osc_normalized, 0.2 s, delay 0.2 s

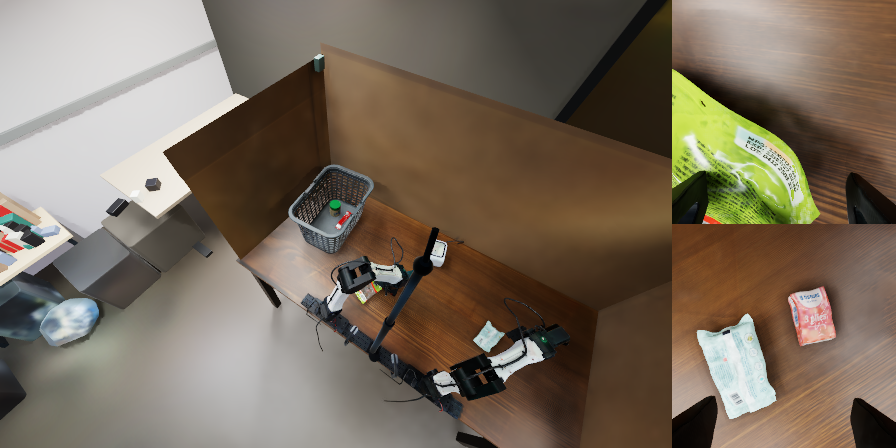R 305 -457 193, 34 -23 -91, -56 -83 0, 75. L 272 110 42, 15 29 -94, 10 -96 -28, 71. Camera -250 27 1274, 46 33 -82, 58 -82 0

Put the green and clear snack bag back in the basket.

[0.000, 0.000, 0.000, 0.000, 0.000, 0.000, -0.45, 0.003, 0.007, 0.000, 0.008, 0.004, -0.002, 0.44]
